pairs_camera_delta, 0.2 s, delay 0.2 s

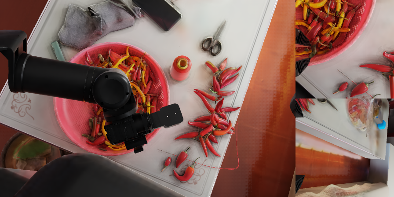R 435 -17 786, 8 -68 73, 99 11 -1, 94. L -35 110 872, 3 22 97, 31 92 -22, 19. Camera 967, 0 -18 -98

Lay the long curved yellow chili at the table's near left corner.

L: position x=-72 y=-46 z=+34 rotation rx=+2.4 ry=+1.4 rz=+14.5 grip=-2
